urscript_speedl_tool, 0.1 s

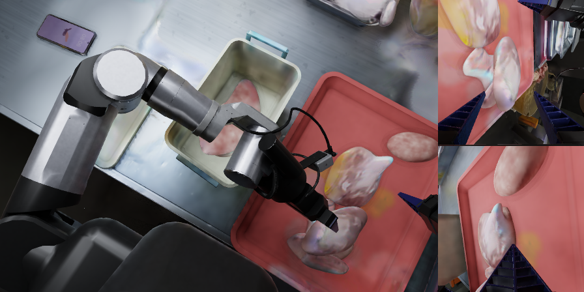R 465 845 42, -30 74 60, 60 64 -49, 0. L 233 775 -16, 64 65 -41, 47 -75 -45, 88. Camera 914, 0 98 20, 100 0 0

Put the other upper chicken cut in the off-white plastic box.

speedl(in_tool([0.000, 0.000, 0.000, 0.00, 0.00, 0.00]), a=5) # right
rq_move(255) # right
speedl(in_tool([0.008, -0.001, -0.010, 0.00, 0.00, 0.00]), a=5) # left
rq_move(38) # left
